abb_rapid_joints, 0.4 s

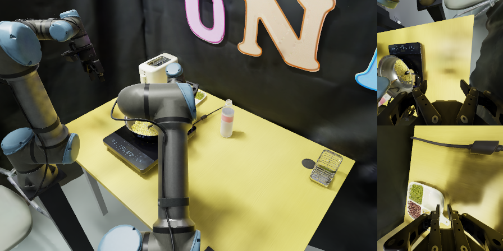R joints -47 -143 -67 -35 81 111, 765 166 36, 41 15 -90, -85 -30 -43, 24. L joints -49 -88 -108 -84 77 222, 437 437 225, 1 -26 -96, 0 96 -26, 87. Camera -120 -666 912, 56 52 -65, 67 -75 -2
T_ROB_R: MoveAbsJ [-47.0,-143.4,-66.8,-34.6,81.0,110.6], vmax, fine, tool0;
T_ROB_R: g_MoveTo 24.3;
T_ROB_L: MoveAbsJ [-48.6,-87.6,-108.0,-83.9,77.1,222.0], vmax, fine, tool0;
T_ROB_L: g_MoveTo 87.3;

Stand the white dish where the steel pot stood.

T_ROB_R: MoveAbsJ [-47.2,-145.2,-65.5,-34.0,81.2,110.5], vmax, fine, tool0;
T_ROB_R: g_MoveTo 24.6;
T_ROB_L: g_MoveTo 87.2;
